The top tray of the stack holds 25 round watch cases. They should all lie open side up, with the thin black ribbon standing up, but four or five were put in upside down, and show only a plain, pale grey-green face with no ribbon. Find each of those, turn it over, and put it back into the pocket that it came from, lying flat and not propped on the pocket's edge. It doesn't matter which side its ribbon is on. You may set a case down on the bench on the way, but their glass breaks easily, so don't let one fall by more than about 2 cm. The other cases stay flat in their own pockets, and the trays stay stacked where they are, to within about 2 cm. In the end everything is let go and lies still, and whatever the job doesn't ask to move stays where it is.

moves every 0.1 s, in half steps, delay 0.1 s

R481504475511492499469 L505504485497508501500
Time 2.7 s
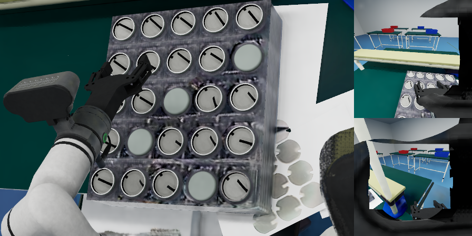C561 R554675372459557571587500549062e575665276 L400678337502558581600498499062e425666242

R461506450520484496469 L509510471494514505500
R438516422530476497481 L513516452489524507500
R426516408540468498500e462506341 L519520439487534508500
R420518406542466500500e492480330 L517520432486540512500e446474458
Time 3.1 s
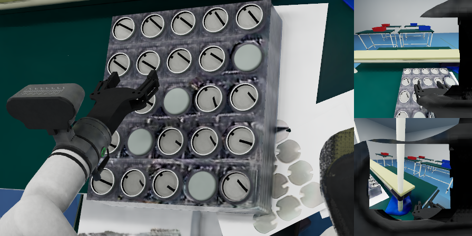C561 R543676361449544574576484563032e568668261 L403680330512562577599502484062e421664239

R433520412545468497500 L518522428483544514500e444468464
R430520422545468497500 L516522428481546513500
R423516430544466499500e498482453 L518520430481546513500
R417514436547464498500 L517518432483546514500
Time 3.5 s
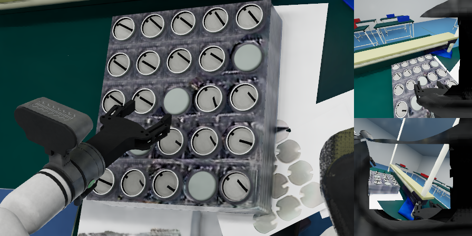C561 R525679343429520568555456571032e566665238 L408685315529573562587506452062e410658233

R416514440547462496500 L519518433483546514500
R404510445547460496500 L520520431481546513500
R400508450548458494500 L520520431481546513500e461458484
R395510455550458495500e525516567 L521524433483544514500e465462477
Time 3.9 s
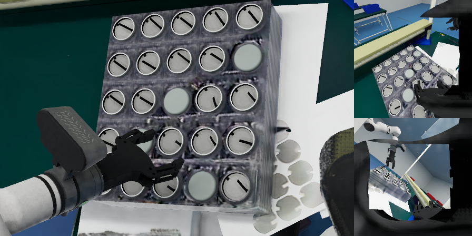C561 R507683330413503549532428562032e567665241 L413690301540583540565506424062e403652232

R394510458550458495500e526514579 L516528436485540514500
R394516463549458492500 L519532458489532509500
R387512465550456493500 L520536475492524506500
R380512467548458494500 L517532493497510503500e495494488
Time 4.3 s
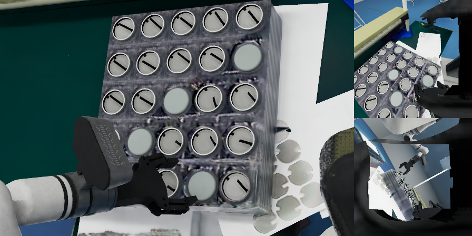C561 R485687322402495521512408537032e569668257 L417696290541589520541502409062e399647230

R379512471546460493500 L511524504e497492484
R395510475537466495500e470486604 L501510503
R411506483530474497500e470480589
R442508492520484496500
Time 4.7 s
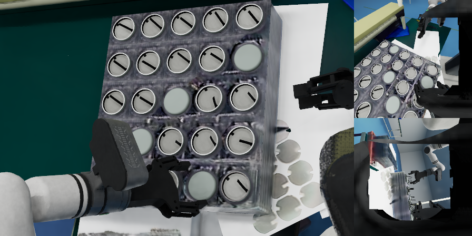C561 R462690316400497494502400509032e562667277 L419700290541589519539501408062e399647228

R456504493513488498500
R476502495506494500500 Le493490496
R490496497 Le493490496
hold
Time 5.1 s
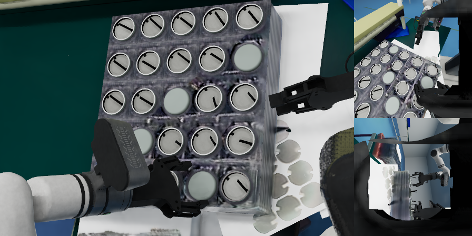C561 R455691315401500487500400500032e558665285 L420701290541589519539501408062e399646227

hold
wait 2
L504504501
L508508502
L508508502
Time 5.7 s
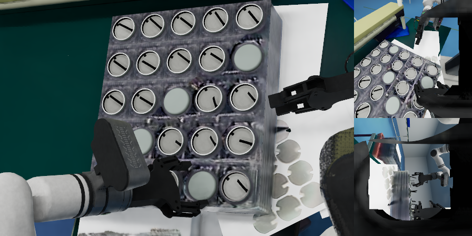C561 R455691315401500487500400501032e558665285 L420701290541589519539502408062e399646227

L508508502
L507510504
L508508502
L506508502
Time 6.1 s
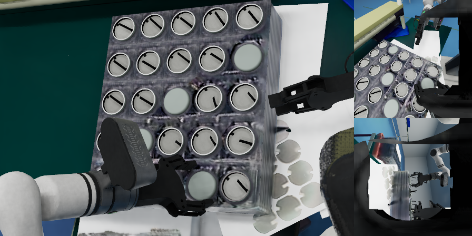C561 R455691315401500487500400501032e558665285 L421702290541589519539502408062e400647227

L504512501
L501510503
L501508503
L500508500
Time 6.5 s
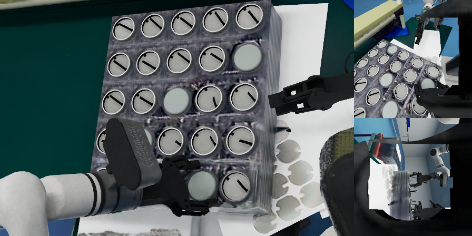C561 R455691315401500487500400501032e558665285 L422704291541589519539502408062e400648227

L500508500
L500508500
L500508500
L500500500
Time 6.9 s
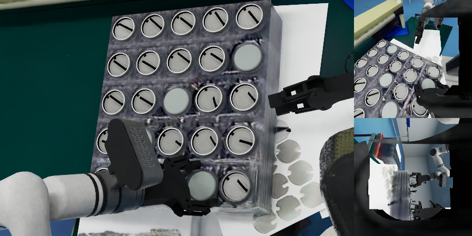C561 R455691315401500487500400501032e558665285 L422705291541589519539502408062e401649227

hold
hold
hold
L498498499500502500479
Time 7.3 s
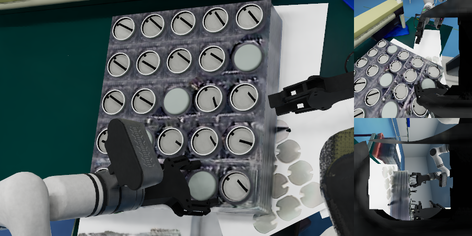C561 R455691315401500487500400501032e558665285 L422705291541589519539502408062e401649227

L498496499497502501479
L500498500497500501487
L500500500500500500494
Re515496511 L498500499500500500495
